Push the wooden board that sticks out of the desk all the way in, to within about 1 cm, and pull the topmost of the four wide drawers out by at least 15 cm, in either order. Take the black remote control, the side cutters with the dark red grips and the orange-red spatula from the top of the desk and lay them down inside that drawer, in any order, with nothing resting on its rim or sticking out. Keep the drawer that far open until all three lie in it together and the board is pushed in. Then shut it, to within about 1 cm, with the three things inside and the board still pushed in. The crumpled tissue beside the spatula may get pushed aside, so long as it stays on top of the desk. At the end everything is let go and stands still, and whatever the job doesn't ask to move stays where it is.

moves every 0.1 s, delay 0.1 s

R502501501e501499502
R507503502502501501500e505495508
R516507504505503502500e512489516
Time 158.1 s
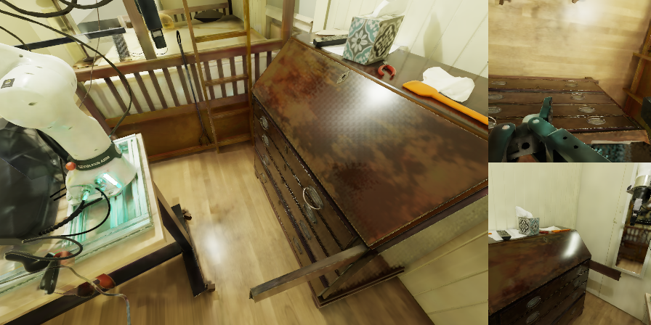C546 R446526376493597523459476588088e333473341

R528512506508506503500e522482527
R541518504512508503500e534475537
R554525499514511503500e547471543
R567532490516514503500e561469546
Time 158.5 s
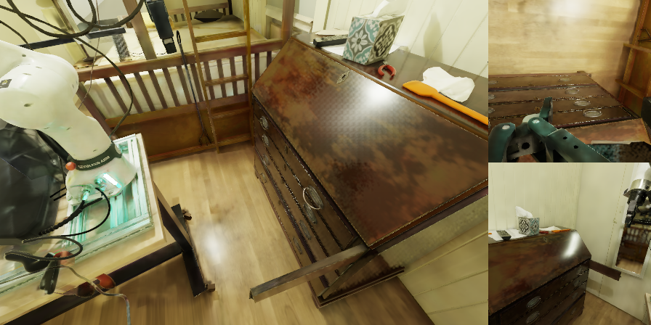C546 R452529378493594532465467588088e338469346

R578539479518518502500e576471542
R587548464519521501500e590475535
R592558447520525499500e601482522
R592569427519529498500e608491507
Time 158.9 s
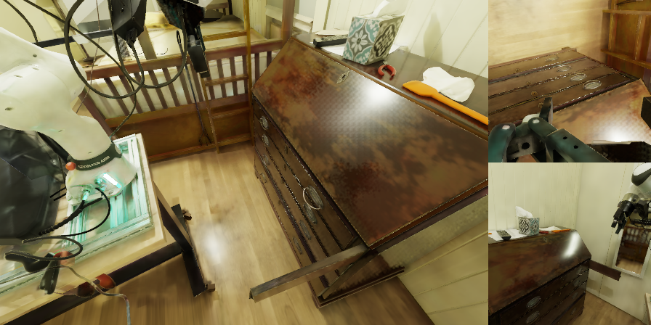C546 R472541373501586551484450585088e354462357

R567552442513521499500e583497499
R561559429512524498500e582505487
R557568414512529496500e581513474
R551584390512537494500e582522459
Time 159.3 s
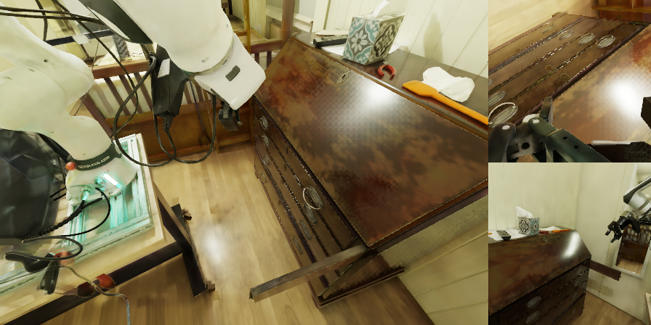C546 R491560353517577561506437578088e379461357

R534568411509527496500e563520464
R520580401508529497500e560527452
R509587395507533497500e553535443
R508565420504526497500e537528455
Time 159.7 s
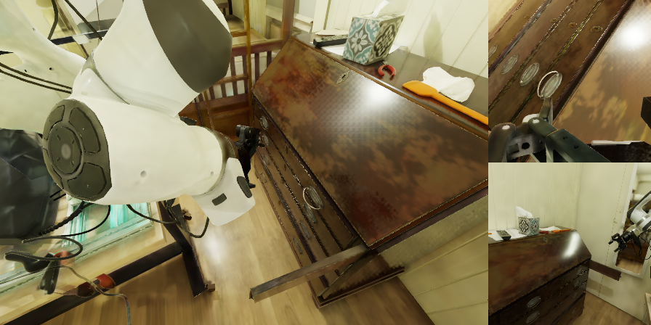C546 R499584324541570558529430565088e397466347

R492578413504529498500e533535446
R479586409504532500500e527541440
R464596404504536501500e521547434
R470573430503525501500e514538448
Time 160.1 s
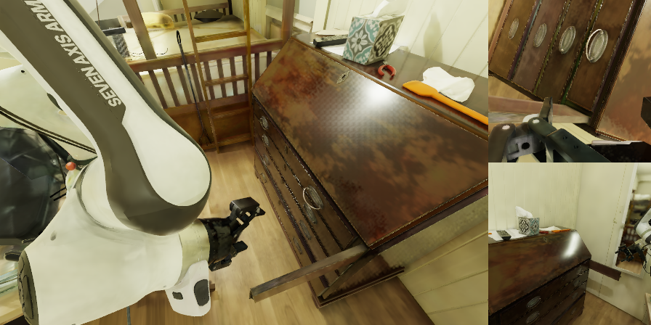C546 R494608297558568545548427549088e407475332

R464572438502523501500e508539449
R465567446501523502500e502537454
R463564452501523503500e499536458
R465556462501520503500e496532463
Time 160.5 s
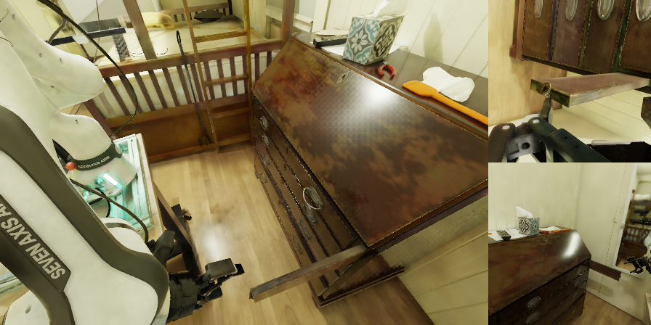C546 R480630278566569530562428531088e410486318

R475540472501514502500e496525472
R490522482499508500500e497515483
R501509488498504499500
R506501492
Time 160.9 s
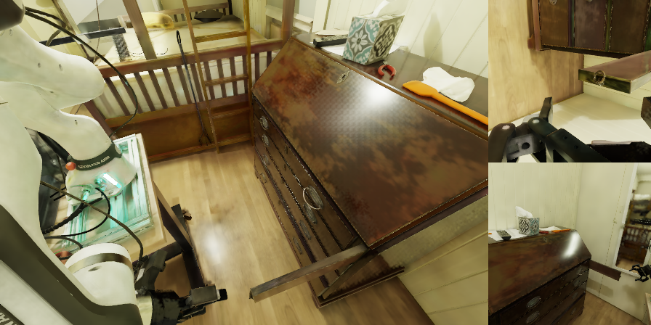C546 R470643271567570523567429520088e409493310

R506499494
R504500494
R503500495
R502500496
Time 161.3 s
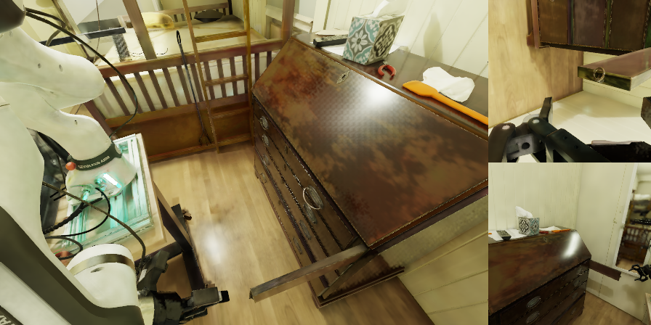C546 R472643271568570522567429521088e409493309

R501500497
R500500498
hold
hold
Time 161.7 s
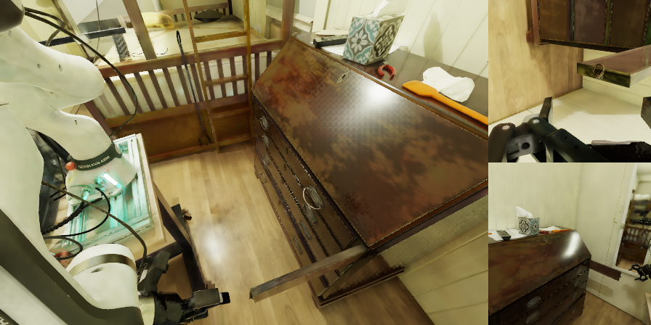C546 R472643270568570520567429521088e409493309

hold
hold
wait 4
R508504502500500501460
R516508505500500501460
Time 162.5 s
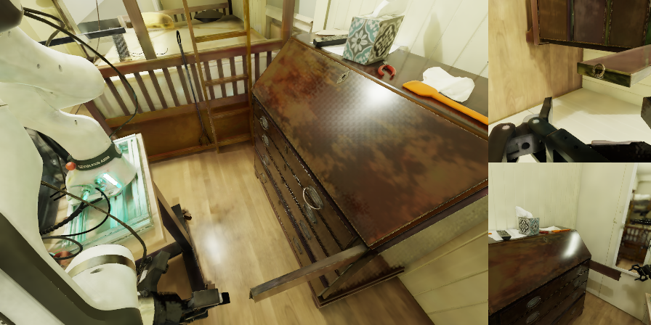C546 R472643270568570520567429521086e409494309

R523512508500499501460
R527515510501499501460
R528516510500499501460
R529516509500500501460
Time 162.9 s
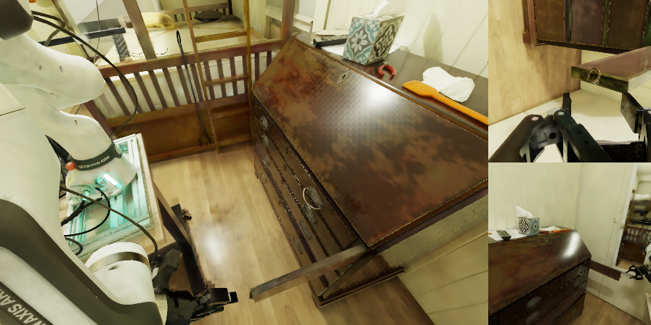C546 R478645272569570521566428521049e411496309

R529512509500500501460
R530509508500500501466
R531506508500500501476
R532503508500500501487
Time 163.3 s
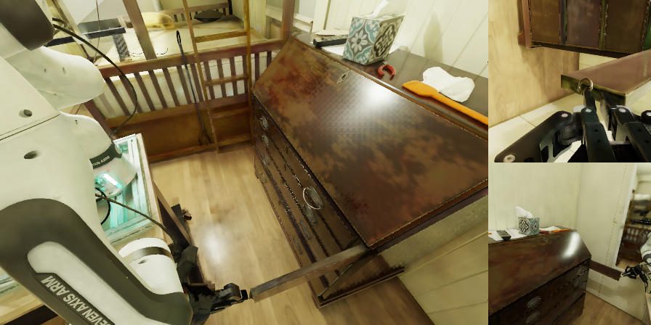C546 R487648275569570521566428522008e415500309

R540502511
R550500514
R564499520
R575499523
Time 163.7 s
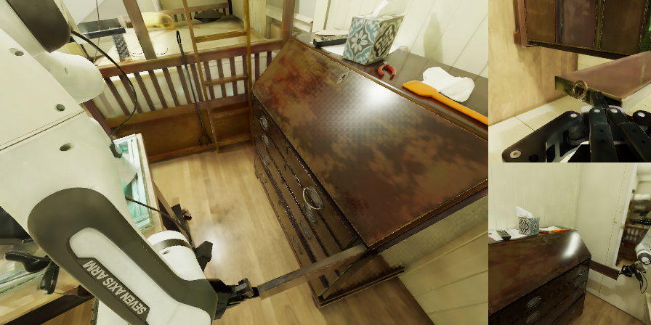C546 R496649278568570521567429523000e419502310

R580499525
R582499525
R582499526
R582499525
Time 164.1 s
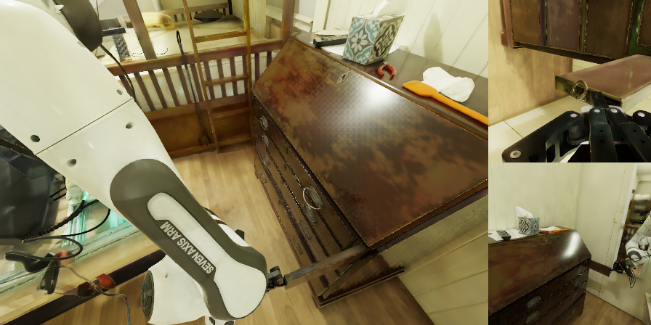C546 R514648284567571520567430523000e426506315

R581499525
R581500526
R581500526
R582500526
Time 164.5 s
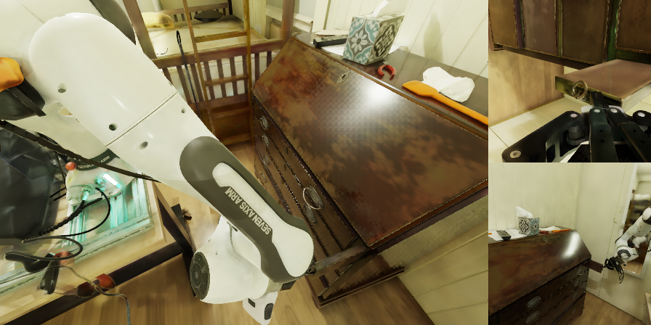C546 R534647290568571520567429522000e434513320

R578500525
R573500523
R560501519
R548501516
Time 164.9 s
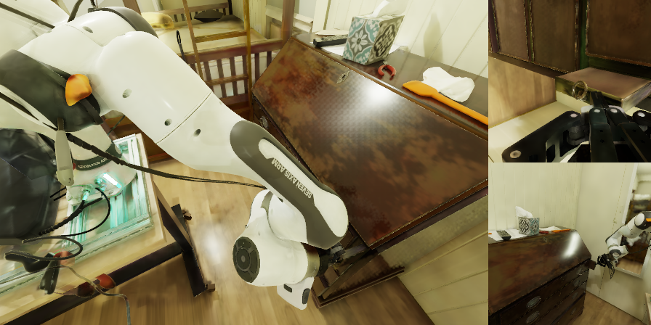C546 R553647296568571520567429521000e441521325

R539502513
R533502511
R528502509
R525501509
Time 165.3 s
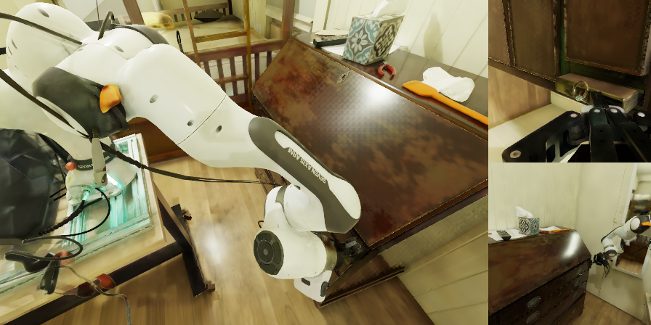C546 R562647299568570521567429521000e444527329

R520500508
R516500507
R512499506
R510499506
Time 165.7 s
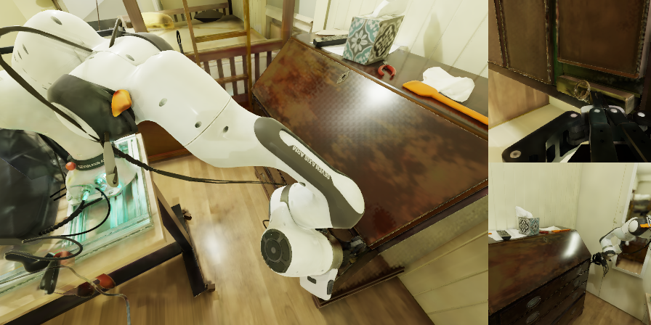C546 R565648299569570521567428521000e445530330

R509499506
R509499506
R508499506
R507499505
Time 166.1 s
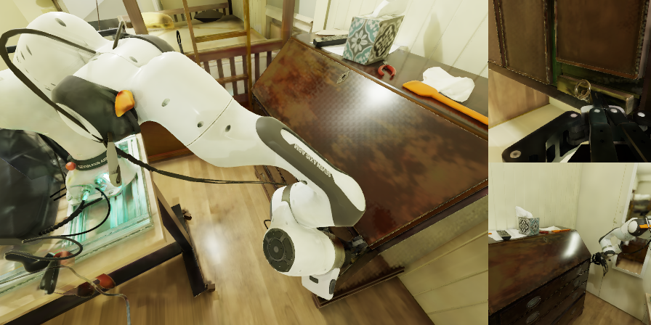C546 R566648300568570520567429521000e445531331

R504499505
R502499504
R500499503
R500499503
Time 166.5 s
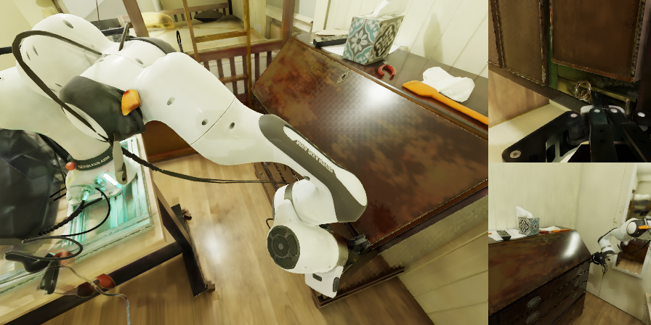C546 R567648300568571520567429522000e446532332

R500499503
R500499503
R500499503
R500499502
R500499502
R500499502
R500499502
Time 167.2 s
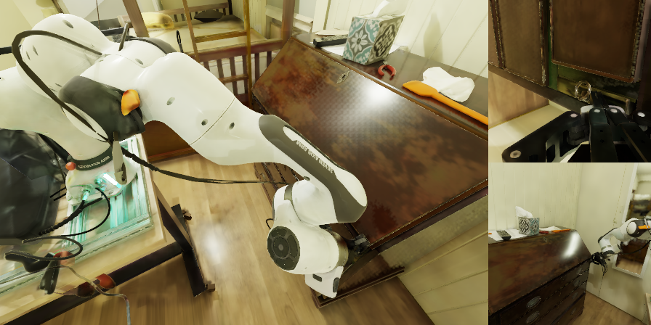C546 R567648300568571521567429522000e446532332

R500499502
R487497502501500500526
R475495502501500500526
R453492507501500500524
R434487512500500500514
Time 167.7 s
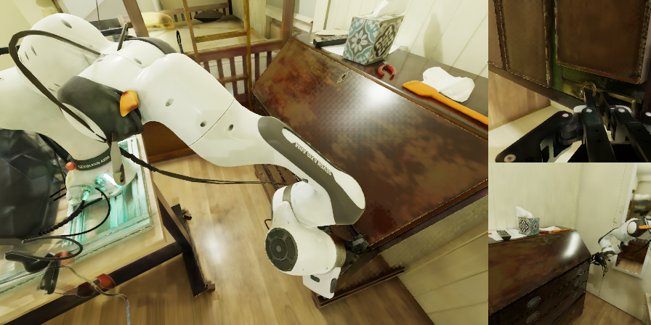C546 R565649301568570521567429521017e445530331

R426487530
R422489546497500502500
R430493565496499503500
R437498578496499505500
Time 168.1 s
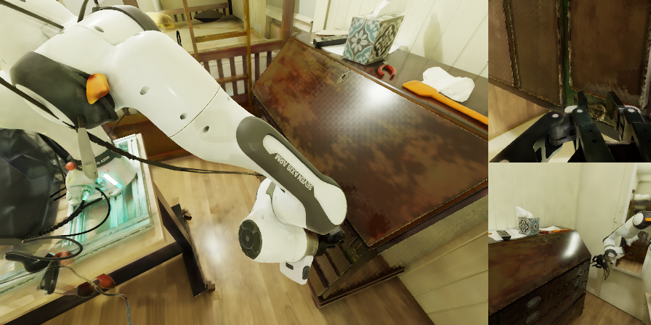C546 R553647310571567523564425518026e442520328

R444502580495499505500
R447504577495499506500
R452504563494499506500
R456503550494499506500
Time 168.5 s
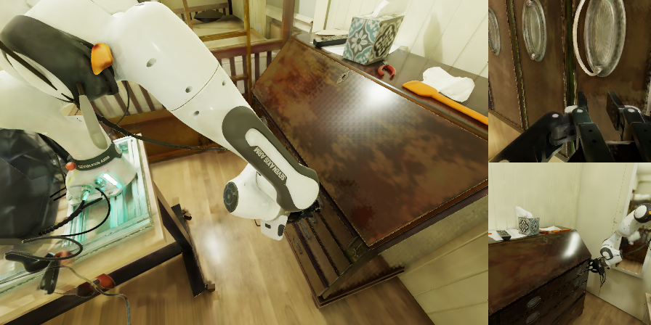C546 R544648336571566524564425517026e441512334

R463500528494499505500
R468499511495500504500
R472498497495500504500
R475498491495500503500
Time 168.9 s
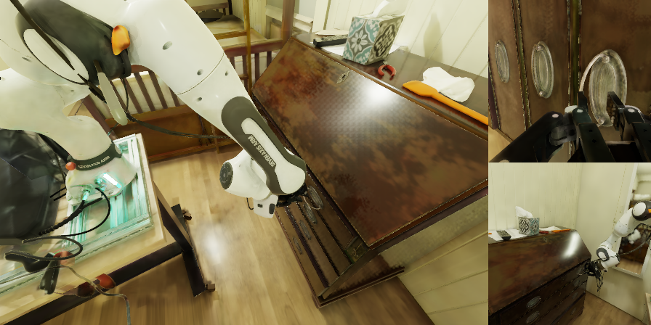C546 R540649350570568524565426519026e442509340

R476498489495500503500
R477498490496500503500
R477498491496500503500
R477498492496500503500
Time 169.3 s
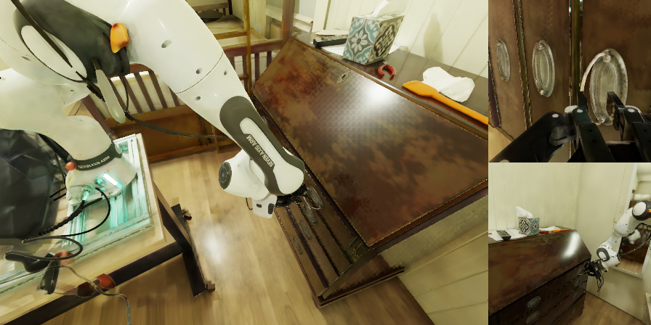C546 R539649349570568524565426519026e442508340

R479498493497500503500
R483499496498500503500
R489500499
R494501500
